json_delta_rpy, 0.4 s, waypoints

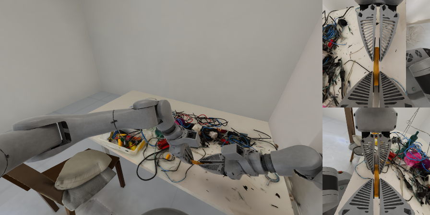R 275 -165 98, 46 63 -62, 88 -38 27, 13. L 299 -117 89, 8 -45 -89, -90 36 -27, 13. Base. Camera -118 24 617, 87 0 -49, 0 -100 0

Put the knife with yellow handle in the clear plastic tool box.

{"right": {"position": {"x": 2.4, "y": 0.0, "z": 3.0}, "rotation": {"roll": 0.0, "pitch": -0.7, "yaw": 0.3}, "grip": 0.27}, "left": {"position": {"x": 0.0, "y": 1.0, "z": -1.2}, "rotation": {"roll": 0.1, "pitch": 0.1, "yaw": 0.0}, "grip": 0.00}}
